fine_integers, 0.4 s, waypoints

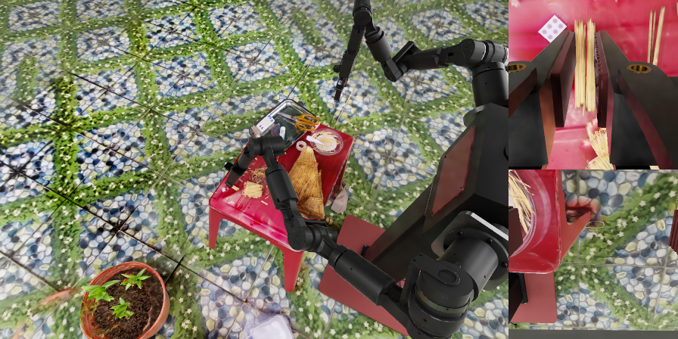R 438 -429 169, -2 2 -100, 2 -100 -2, 86. L 684 140 38, 31 -3 -95, -11 -99 0, 12. Camera 305 681 1192, 24 -48 -85, -89 -46 1
43753,-42917,16857,-31254,-264,349,8560,68429,13954,3820,30824,-1696,4993,1192

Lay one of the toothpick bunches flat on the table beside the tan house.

43765,-42908,16870,-31255,-264,343,8560,63322,15485,5704,30816,-1480,4978,631
